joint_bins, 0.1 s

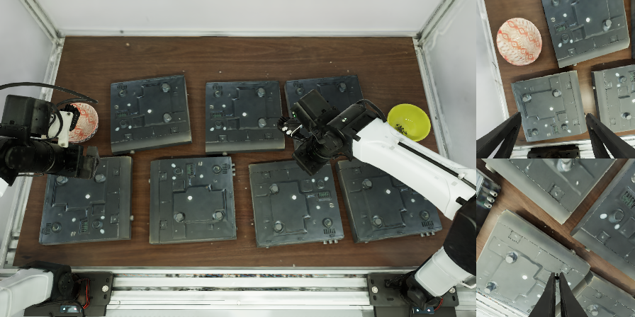R joints 39 105 81 -55 -2 -4, 294 -158 95, 13 12 -98, 68 -73 0, 4. L joints -8 72 62 -61 0 0, 265 362 162, 32 -4 -95, -13 -99 0, 88. Camera -1 6 861, 36 0 -93, 0 -100 0

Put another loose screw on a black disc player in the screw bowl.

120 126 126 128 127 125 0 128 128 128 128 128 128 255
